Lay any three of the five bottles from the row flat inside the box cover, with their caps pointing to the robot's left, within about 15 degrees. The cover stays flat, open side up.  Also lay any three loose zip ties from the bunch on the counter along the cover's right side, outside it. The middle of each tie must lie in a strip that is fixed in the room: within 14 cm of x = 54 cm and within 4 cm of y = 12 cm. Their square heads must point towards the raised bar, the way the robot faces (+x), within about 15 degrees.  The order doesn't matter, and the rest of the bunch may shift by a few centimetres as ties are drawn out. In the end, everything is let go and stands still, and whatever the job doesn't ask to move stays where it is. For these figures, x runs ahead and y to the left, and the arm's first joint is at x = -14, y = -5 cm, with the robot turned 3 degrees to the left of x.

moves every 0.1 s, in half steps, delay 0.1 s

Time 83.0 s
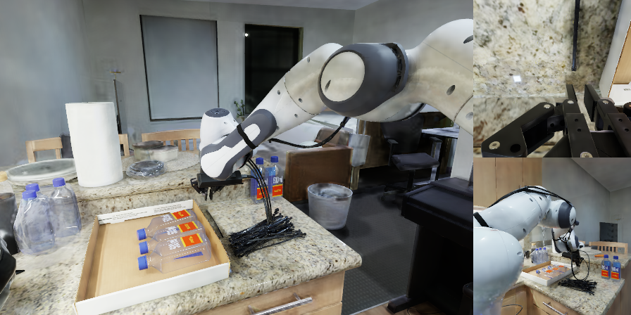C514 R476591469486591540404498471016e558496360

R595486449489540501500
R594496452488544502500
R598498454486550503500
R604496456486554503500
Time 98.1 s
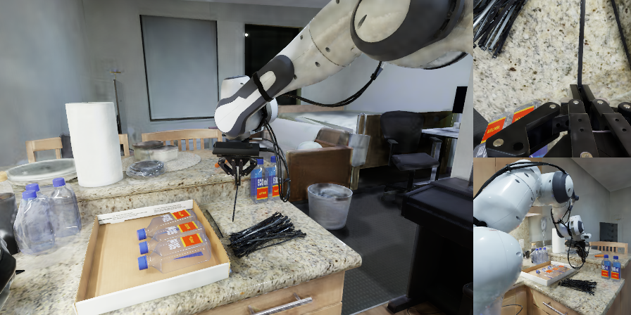C514 R500575461500597523400498508007e565477352

R404506562526452502493
R401506562526452502493
R401506562524452503493
R410532561522458504493
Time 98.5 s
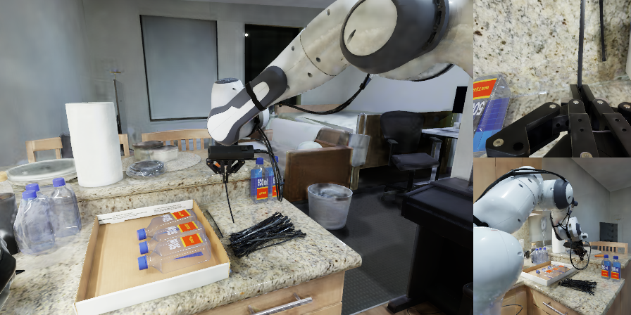C514 R489574467494594533401500484007e562482354

R419556561521464505493
R435562553516474505493
R450578547509482504493
R461586541507490505493
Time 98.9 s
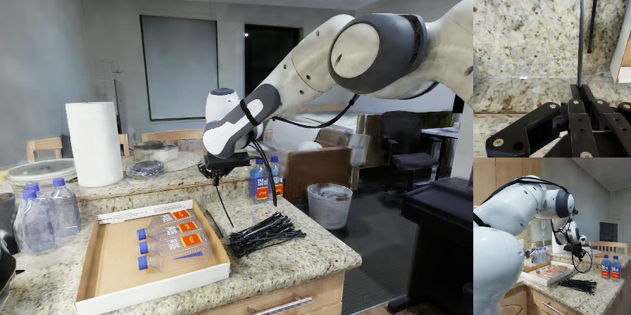C514 R481580471488591539405502468007e560489357

R466586538506494506493
R469570535506496506493
R472562533507496505493
R474554532506498503493
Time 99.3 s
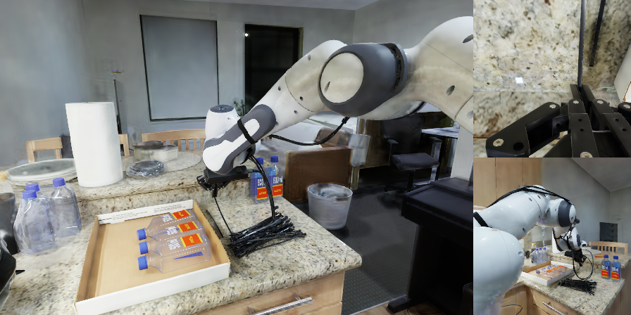C514 R479591473487591538406501466007e558497360

R475550529506498503493
R477546528506498503493
R478542527506498503493
R478536527506498503493
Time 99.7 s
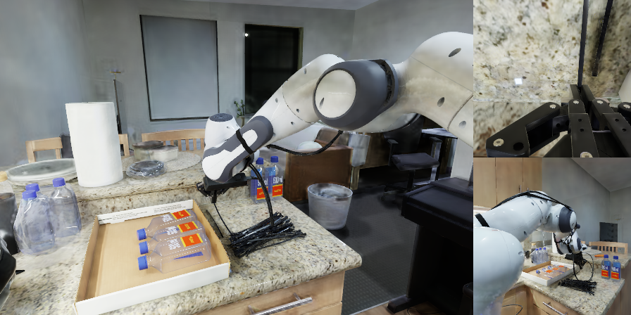C514 R479597475487592538406501466007e557503362

R480532526506498503493
R479530525507498505493
R481530524506498503493
R481528524506498503493
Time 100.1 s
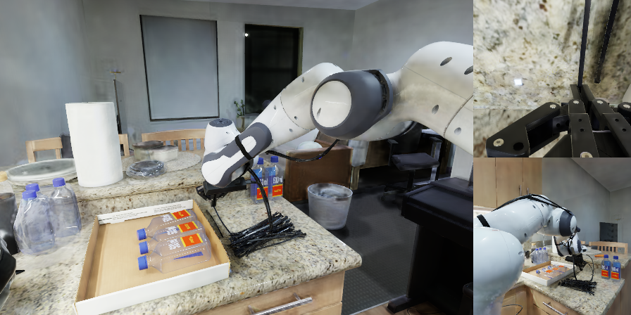C514 R478601475487592538406501466007e556506363

R483522523508498502493
R484518520506498503493
R484514520506498503493
R483512518506498503493
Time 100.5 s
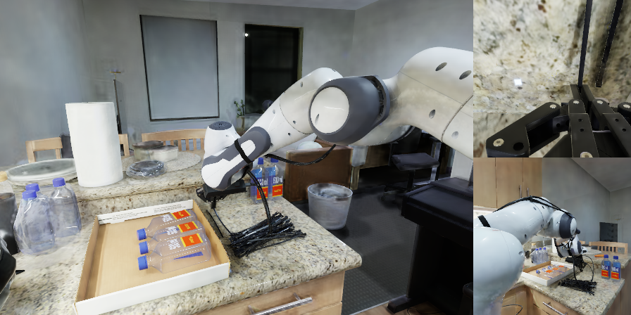C514 R478603476487591538406501466007e556508363

R484510517506498503493
R484510517506498503494
R486510516506498503494
R490506515
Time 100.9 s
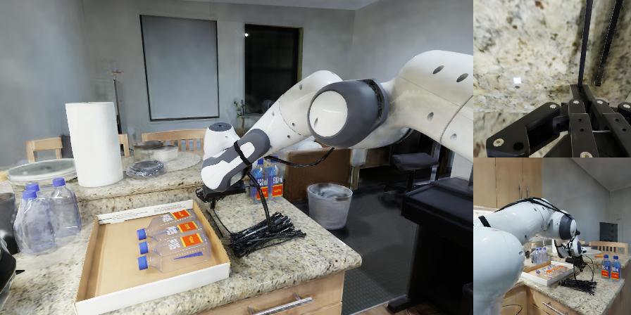C514 R477604477486591539406501465007e555510363

R494504510
R498500505
hold
R502496499
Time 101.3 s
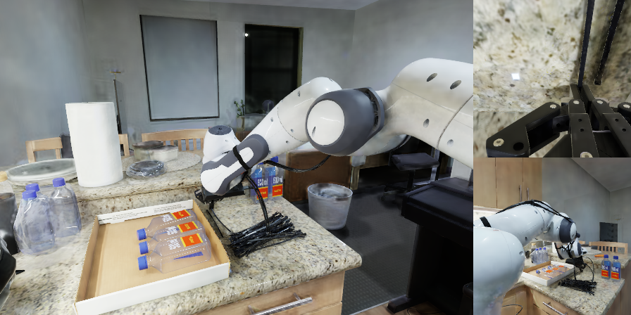C514 R476605478485590541406500465006e555513363

R503496496
R503496496
R503496496
R503496496
R503496496
R503496496
R503496496
R503496496
R503496496
R503498496
R503500496
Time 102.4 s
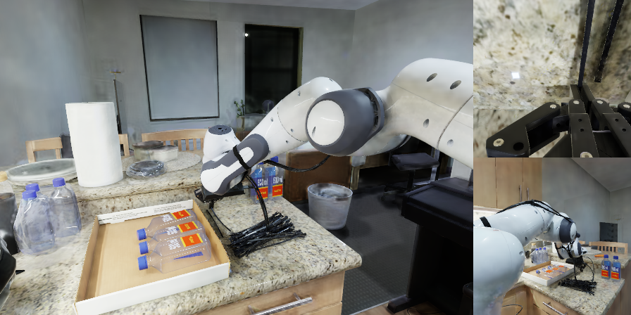C514 R475604479485590541406500465006e555513363

R503502494
R504502495
R503502496
hold
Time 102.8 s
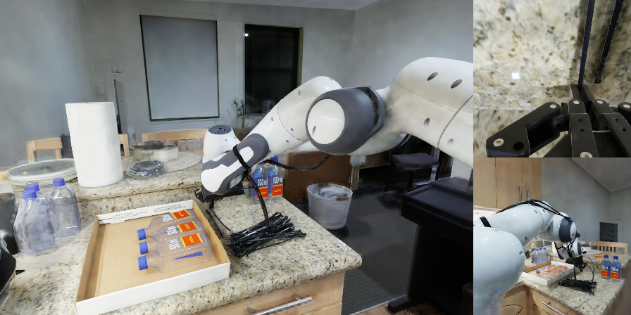C514 R476604478485590541406501465006e555512363

hold
hold
hold
R500500500500500500514
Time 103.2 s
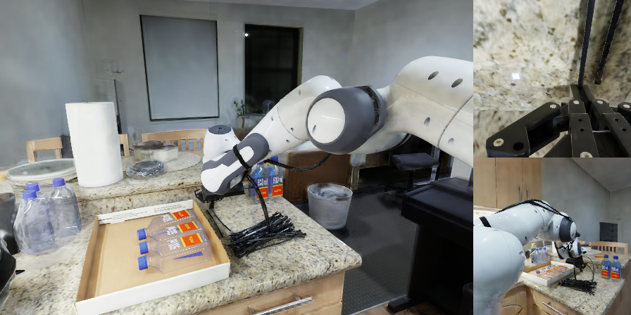C514 R476604478485590541406501465006e555512363

R500500500500500500510
R500500500500500500509
hold
hold
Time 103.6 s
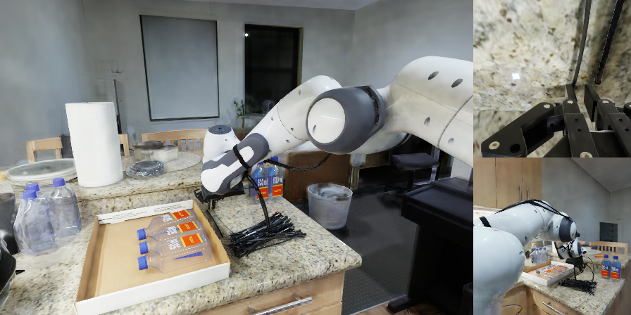C514 R476604478485590541406501465016e555512363

hold
hold
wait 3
R506472486
R512446471
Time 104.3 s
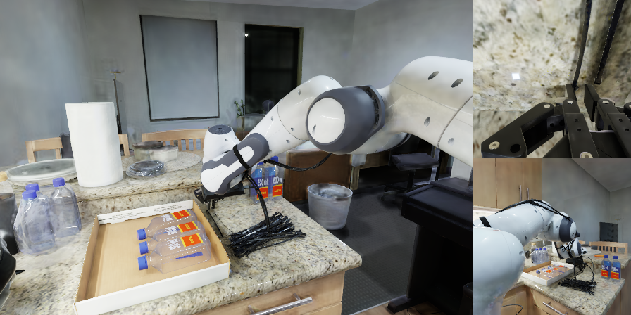C514 R476604478485590541406501465016e555511363

R534418450496512502500
R556400431495522503500
R579414426490536503500
R593436423488544502500
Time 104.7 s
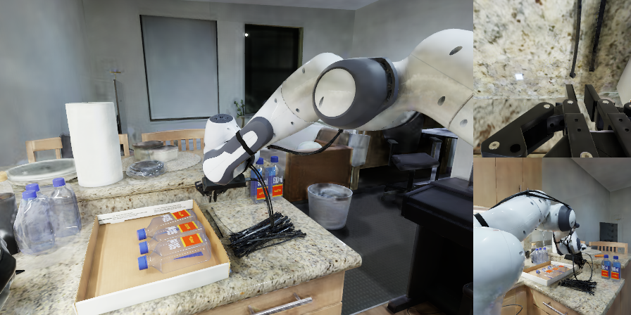C514 R479594474486590541405499470016e557499360

R596464429484548504500
R593486432482552505500
R588496435482552505500
R583496440482554505500
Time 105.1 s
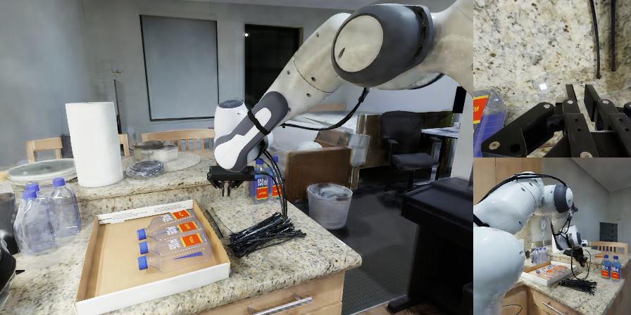C514 R492587467494592538400496493016e561484354

R578494442482554505500
R575492444482554505500
R573490445482554505500
R571490446483554507500
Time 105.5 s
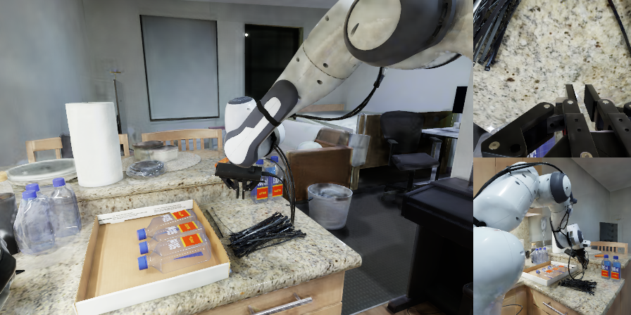C514 R505587461501595532402494519016e564477350

R571490446483554507500
R569490447483552507500
R569490447483552507500
R568490448483552507500
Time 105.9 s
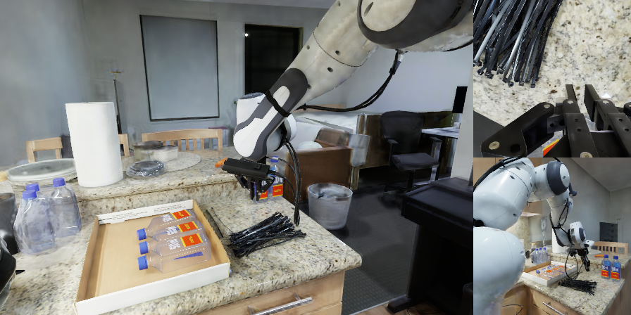C514 R518586455506597525411494544016e567471347

R567488451483554507500
R567488451483554507500
R542490464488538507500
R537492467488534507500
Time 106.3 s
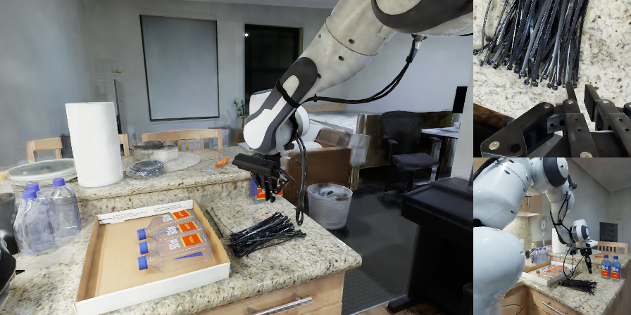C514 R530585449509598517425496566016e570467344

R532494467488534507500
R530494468488534507500
R519494476491524505500
R514492479491520505500
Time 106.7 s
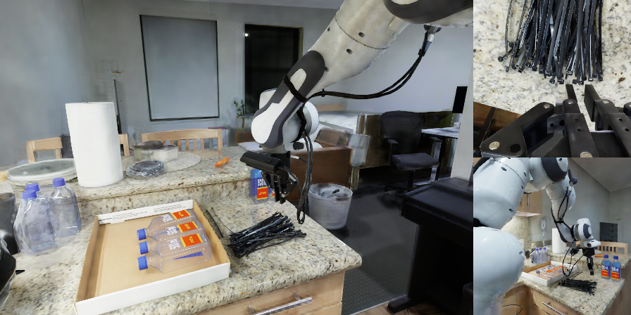C514 R537585446510599511436498577016e572465342

R510494481491520505500
R508494482491518505500
R508494485494518506500
R507494487494516506500
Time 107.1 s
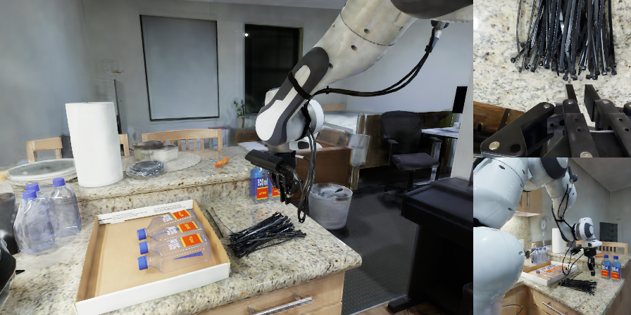C514 R540585443510599508443499582016e574463341

R506494486494516506500
R506494486493514504500
R502494487493512504500
R495494491495510503500
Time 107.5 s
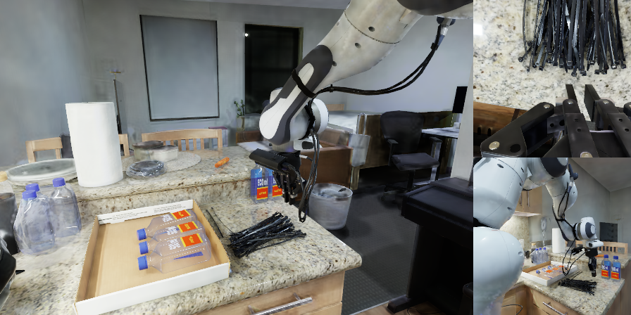C514 R543584442509599506448500586016e575463341

R490494494496506505500
R486494496496504505500
R486494496496504505500
R486494496496504505500
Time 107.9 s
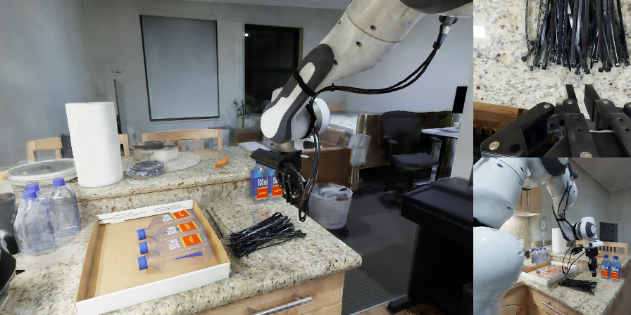C514 R544584441509599505450500587016e575462340

R488496499
R489496501
R490498503
R493500504
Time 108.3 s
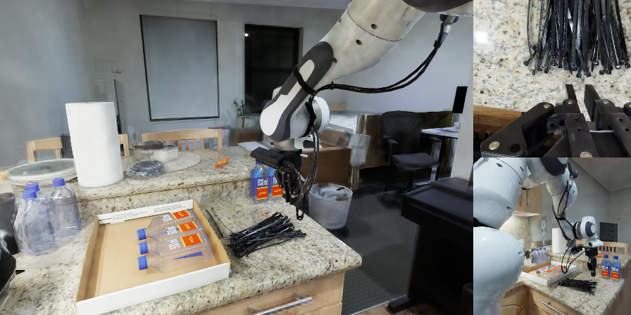C514 R543584441508600504452501588016e575462340

R496500505
R498502505
R500504504
R500504504
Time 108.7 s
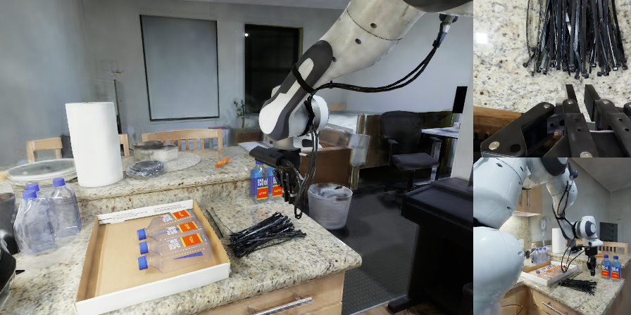C514 R542583441507600503452501588016e575462340

R502506504
R500506504
R499506503
R499504503
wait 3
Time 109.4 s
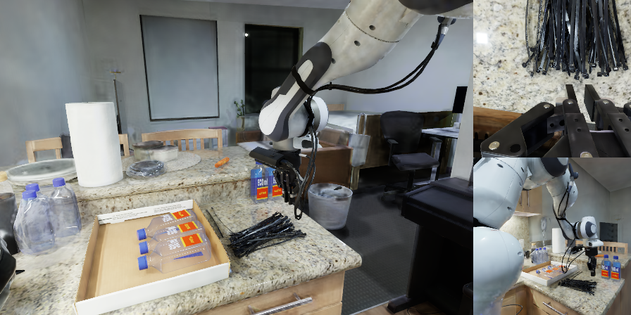C514 R542584441507600503451501587016e575463341

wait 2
R499520498502498499500
R495538496
R495540496
R495544498
R496542500
R496538502
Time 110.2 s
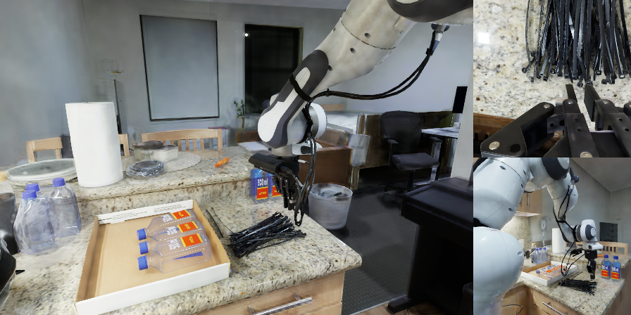C514 R542589440508600502451502587016e574464343

R496534502
R496528502
R496524500503498501500
R496522500
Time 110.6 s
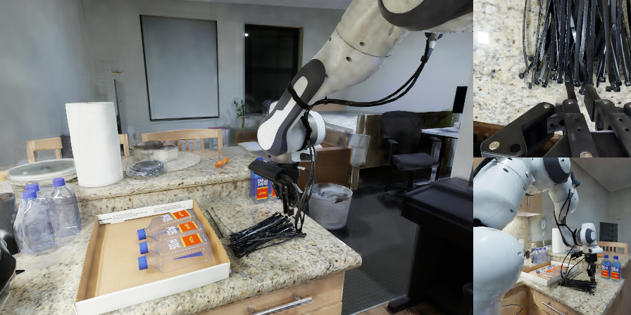C514 R542594440508600502450503587016e573466345

R496522502
R496520505
R496516505
R496510505
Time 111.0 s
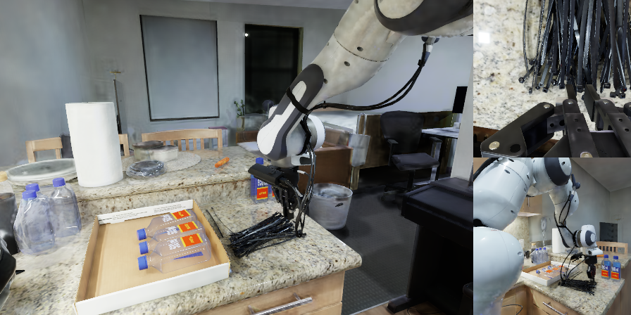C514 R542597440509600501450503587016e572467346

R496504505
R496502505505500502500
R496502505505500502500
hold
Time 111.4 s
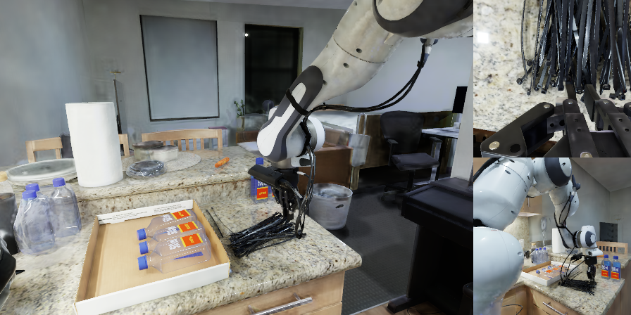C514 R542597440508600502450502587016e572468346

hold
R500502496
R502500495
R502500495
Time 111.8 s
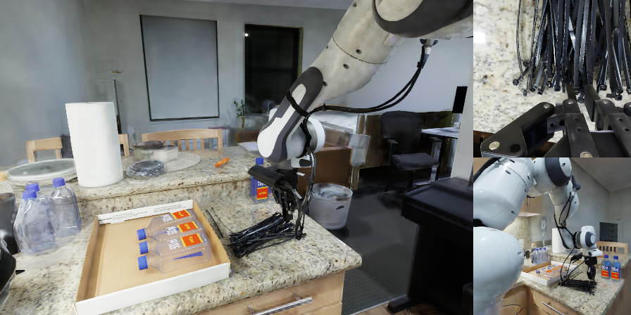C514 R541598441508600503450501586016e572468346

R501498497
R501496497
R502496499
R504496498
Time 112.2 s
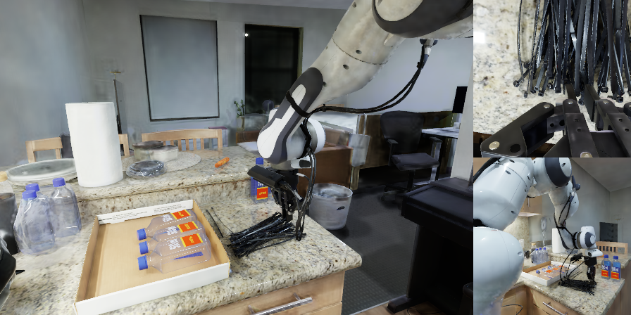C514 R541598441508600503450501586016e572468346

R504496498
R504496498
R504496498
R504496498
R502496499
hold
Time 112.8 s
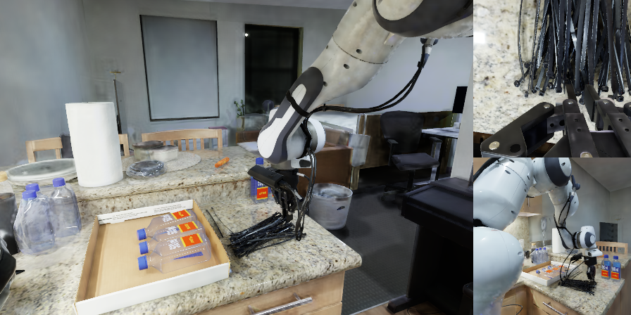C514 R541598440508600503450501587016e572468346

hold
hold
hold
hold
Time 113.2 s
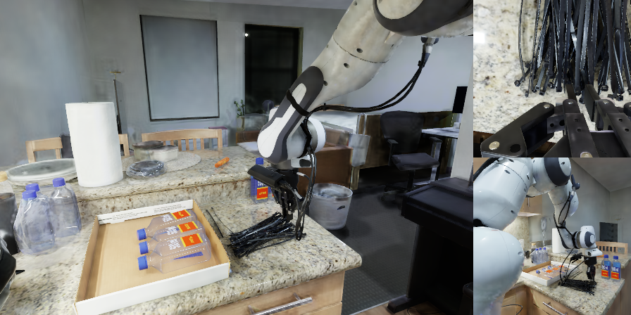C514 R541597440508600504450501587016e572467345

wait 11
R500500500500500500484
R500500500500500500484
R500500500500500500487
R500500500500500500493
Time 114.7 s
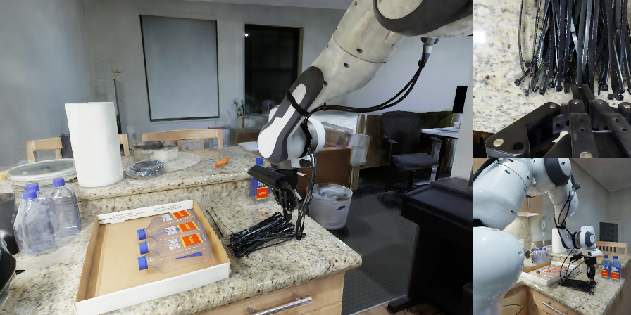C514 R541597440508600504450501587007e572467345

R500500500500500500493
R500500500500500500493
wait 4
R519492510
R539484522
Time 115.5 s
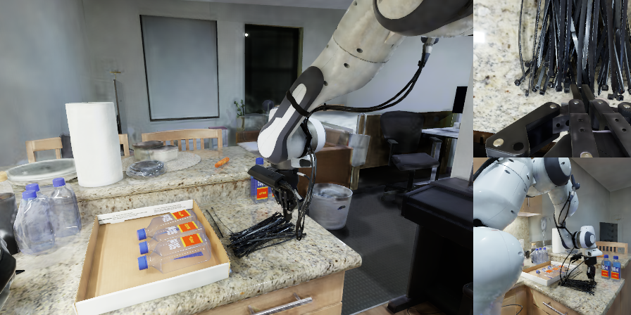C514 R541597440508600504450501587007e572467345

R539460531500494500493
R530440536498488501493
R482422526498476501493
R438414515498468501493
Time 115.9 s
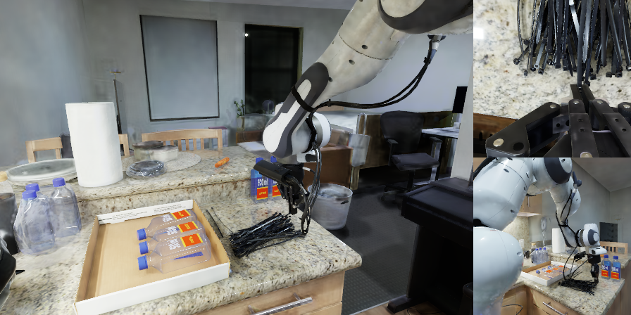C514 R546593444508600505449500586007e573466345

R407426513496460502493
R398442516496454500494
R424466515496464500493
R435480528497462499494
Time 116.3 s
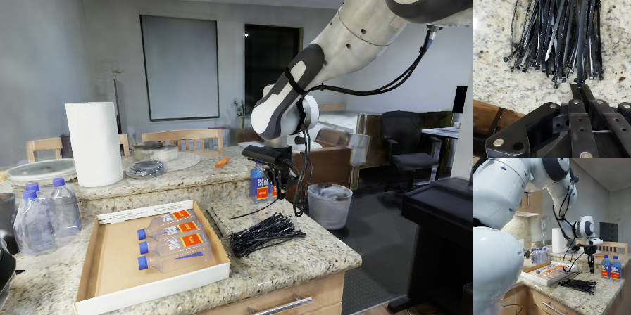C514 R535581446507600506435500576007e573465343

R438492537497458499494
R454500536497466499493
R450504538496466500493
R451506540496466500494
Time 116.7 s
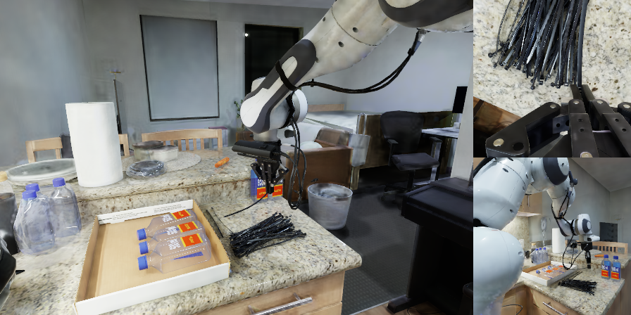C514 R527578448506600508423500564007e571466344

R451506540496466500494
R462506534496474500494
R467508531496478500493
R470508529496480502494
